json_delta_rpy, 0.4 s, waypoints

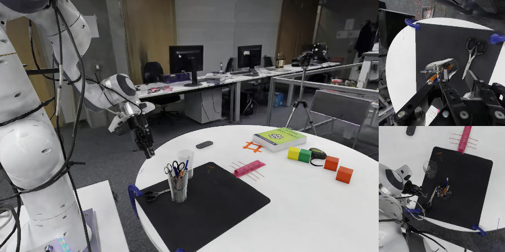R 321 138 176, 11 -58 -81, -17 79 -58, 36. Camera 132 -586 579, 42 83 -37, 89 -46 -3

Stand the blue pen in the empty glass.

{"arm": {"position": {"x": 100.3, "y": -55.6, "z": 38.3}, "rotation": {"roll": 16.0, "pitch": 15.5, "yaw": -18.5}, "grip": 0.36}}
